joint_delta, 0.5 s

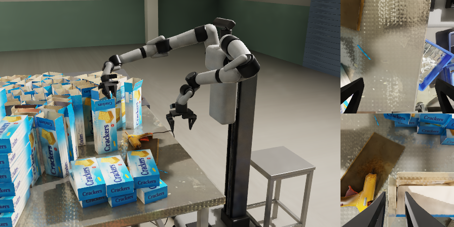R joints -70 17 -58 -28 27 -17 -85, 574 -119 286, -11 64 -76, 99 17 0, 24. L joints -54 72 -75 -141 -7 57 -58, 303 181 194, -1 0 -100, -100 1 1, 89. Camera 919 1697 871, -32 -88 -34, -94 35 0

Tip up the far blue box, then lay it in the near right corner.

R456594417385617547541500 L500500500500500500500499
